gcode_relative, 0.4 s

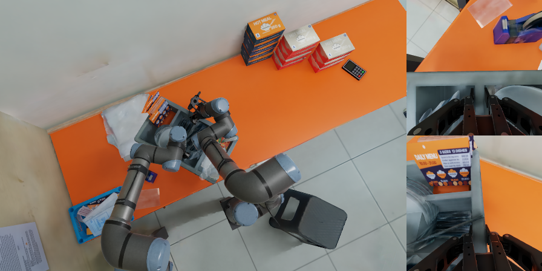R 586 -279 120, 28 38 -88, 60 -78 -14, 27. L 412 -118 121, -11 14 -98, 79 61 0, 25. Camera 181 -168 1485, 20 -8 -98, -41 -91 0

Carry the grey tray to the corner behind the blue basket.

T1 G91 G1 X-3.8 Y3.3 Z1.3 A0.3 B-0.2 C-5.8 S0.0
T2 G91 G1 X14.6 Y19.1 Z1.9 A4.4 B3.1 C-5.7 S0.5
